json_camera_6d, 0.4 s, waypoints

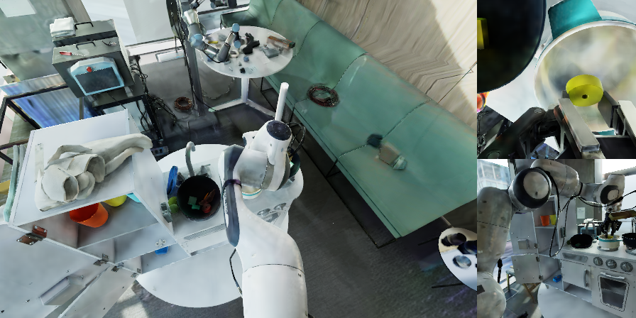R 30 64 861, -20 41 89, -47 76 -45, 36. Camera 1284, 0 -57 -82
{"arm": {"position": [0.030, 0.064, 0.861], "rotation": [0.860, 0.508, -0.036, -0.468, 0.760, -0.452], "gripper": 0.036}}

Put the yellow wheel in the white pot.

{"arm": {"position": [0.031, 0.082, 0.871], "rotation": [0.859, 0.511, -0.031, -0.471, 0.764, -0.441], "gripper": 0.000}}
